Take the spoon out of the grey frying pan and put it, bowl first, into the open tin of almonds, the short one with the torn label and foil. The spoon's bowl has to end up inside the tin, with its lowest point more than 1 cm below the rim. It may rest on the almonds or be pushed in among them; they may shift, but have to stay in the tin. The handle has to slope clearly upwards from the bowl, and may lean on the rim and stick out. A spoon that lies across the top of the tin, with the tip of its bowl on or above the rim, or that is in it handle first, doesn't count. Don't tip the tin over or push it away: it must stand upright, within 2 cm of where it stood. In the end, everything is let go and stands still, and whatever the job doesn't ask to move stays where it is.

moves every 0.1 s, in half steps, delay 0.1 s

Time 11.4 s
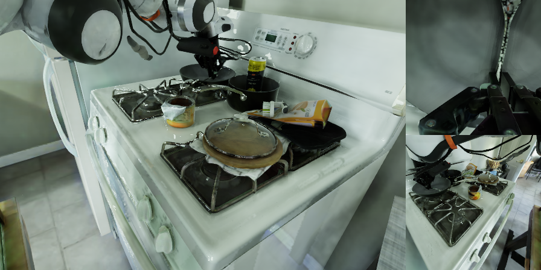C532 R515573473516594529416498554012e449507348

R499502498500500500488
R499502498500500500488
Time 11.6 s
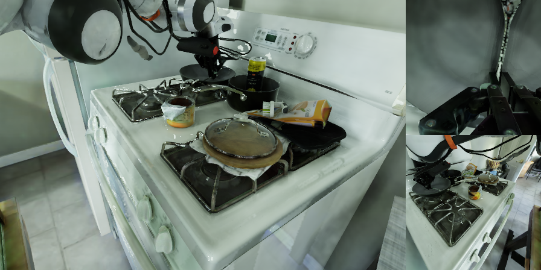C532 R515573473516594529416498554012e449507348

hold
hold
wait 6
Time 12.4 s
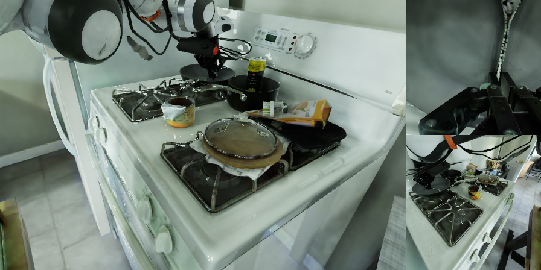C532 R515573474517594529416498553012e449507348

hold
hold
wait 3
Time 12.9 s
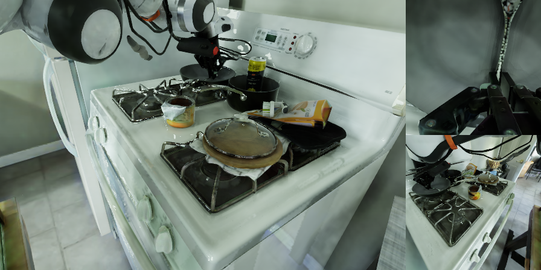C532 R515573474517594530415498553012e449507348

hold
hold
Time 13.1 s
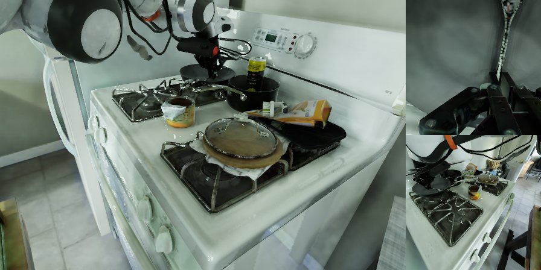C532 R515573474517594530415498553012e449506348

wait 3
R496474495
R496448493
R498406486501504498490
R500366479505508495490
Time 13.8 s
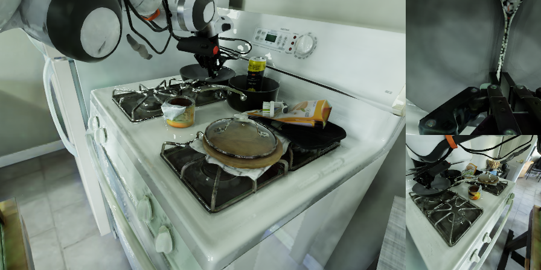C532 R515571473517594529416498553012e449505347

R519364455513518486490
R533378433517530481490
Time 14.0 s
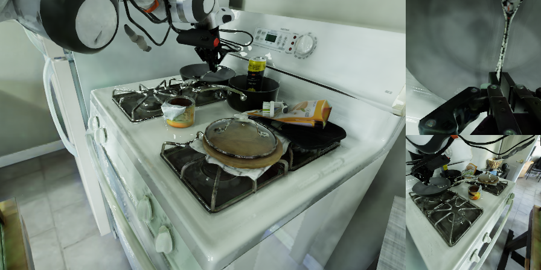C532 R516561472520593532417499555012e448499344

R548408416520536476490
R551430405520538474490
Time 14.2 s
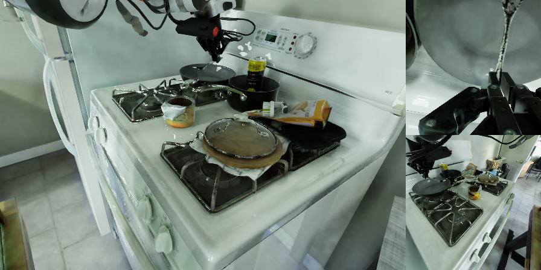C532 R520553468527590535421500562012e447490340

R536450422515532479490
R531450425517530479490
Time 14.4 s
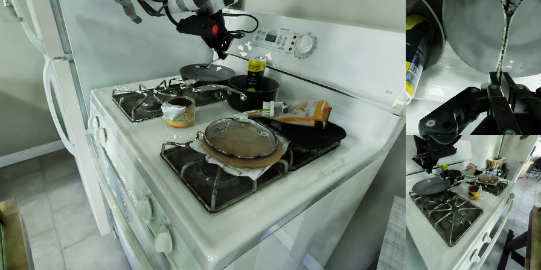C532 R524551464534587536426502567012e446484336

R535442430521532478490
R528442445519528480490
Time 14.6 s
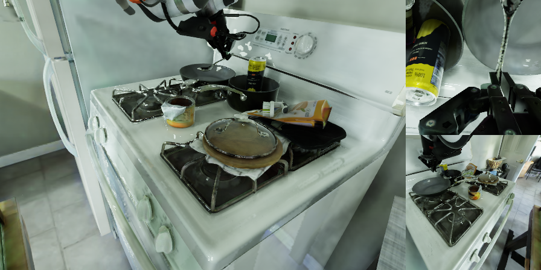C532 R528549457542583536432503573012e444478332

R524440437521526478490
R521438434524524475490
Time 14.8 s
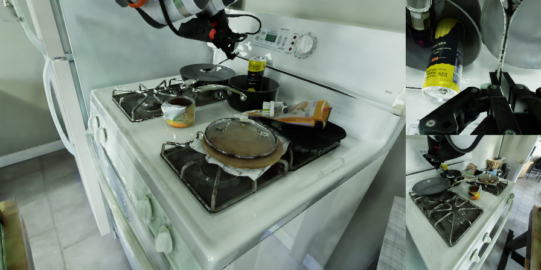C532 R531547452549580536437503578012e441474329

R514444444523520477490
R491458438523510479490
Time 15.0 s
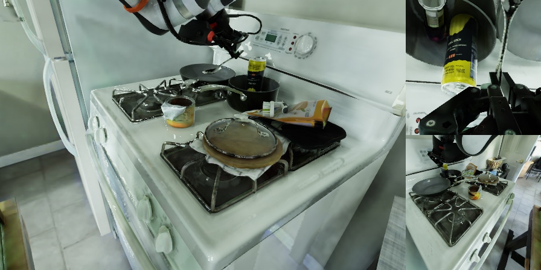C532 R533546448554575537441503580012e439472327

R472470435525500479490
R458480431525494479490
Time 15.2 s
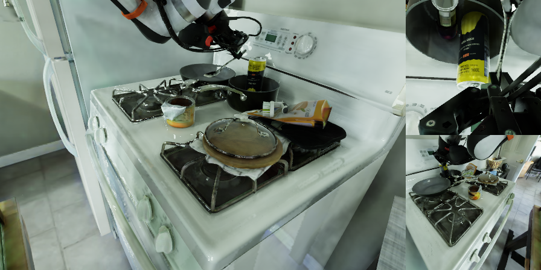C532 R534545442559570539443503582012e437468325

R461480449521496486490
R460478459516496489490
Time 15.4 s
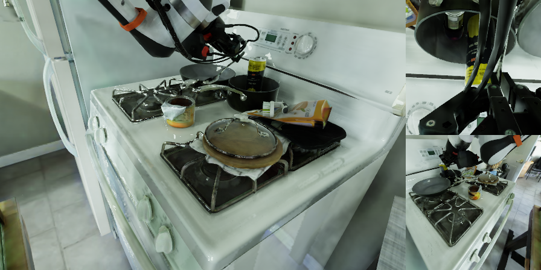C532 R531546436562565544441502581012e434465322

R462470475514496490490
R465466485513494488490
